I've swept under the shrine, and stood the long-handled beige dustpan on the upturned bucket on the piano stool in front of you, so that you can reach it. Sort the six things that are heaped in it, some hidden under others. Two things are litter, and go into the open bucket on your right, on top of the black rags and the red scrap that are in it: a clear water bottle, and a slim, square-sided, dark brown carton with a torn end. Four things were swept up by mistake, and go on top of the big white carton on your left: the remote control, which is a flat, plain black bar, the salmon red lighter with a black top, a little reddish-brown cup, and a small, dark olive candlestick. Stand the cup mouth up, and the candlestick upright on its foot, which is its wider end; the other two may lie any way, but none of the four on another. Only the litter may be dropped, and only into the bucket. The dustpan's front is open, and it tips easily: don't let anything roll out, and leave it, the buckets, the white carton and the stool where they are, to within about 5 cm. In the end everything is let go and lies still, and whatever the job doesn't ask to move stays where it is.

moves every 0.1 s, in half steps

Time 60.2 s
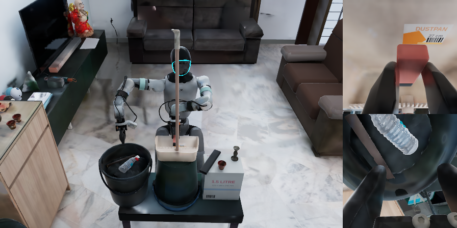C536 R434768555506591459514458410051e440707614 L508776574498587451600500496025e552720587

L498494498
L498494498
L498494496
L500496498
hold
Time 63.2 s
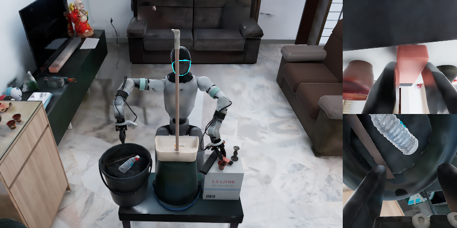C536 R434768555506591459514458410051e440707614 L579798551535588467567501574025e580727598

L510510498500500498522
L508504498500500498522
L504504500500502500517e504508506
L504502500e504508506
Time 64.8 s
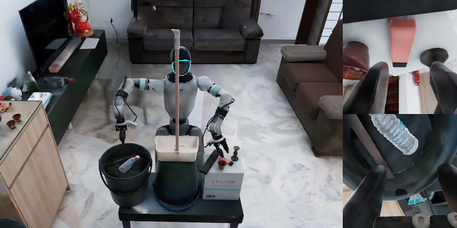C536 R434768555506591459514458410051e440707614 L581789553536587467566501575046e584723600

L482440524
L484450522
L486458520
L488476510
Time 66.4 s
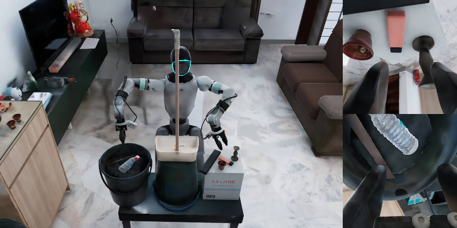C536 R434768555506591459514458410051e440707614 L579780557535587467567501575046e588717604

hold
hold
hold
hold
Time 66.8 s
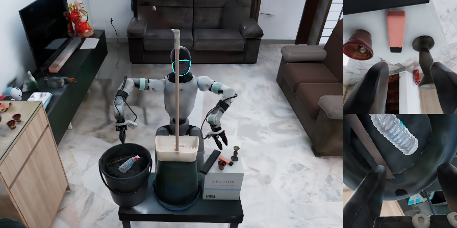C536 R434768555506591459514458410051e440707614 L579780557535587467567501575046e588717604

done
